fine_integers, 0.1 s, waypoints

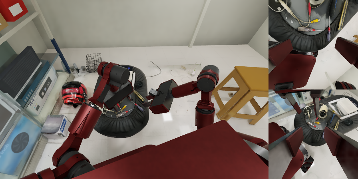R 422 -223 212, 47 47 -75, 70 -71 0, 42. L 493 -113 143, 7 -22 -97, 31 -92 23, 92. Base. Head -20 49. Camera 90 -22 730, 62 -24 -75, -34 -94 2
42184,-22250,21174,-25026,-10317,-9532,4171,49300,-11346,14300,28751,4706,551,9181,0,0,0,-3450,8578

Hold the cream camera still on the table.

42206,-22311,21104,-25029,-10309,-9534,4174,49355,-11350,14364,28751,4711,577,9160,1340,-545,168,-3435,8553
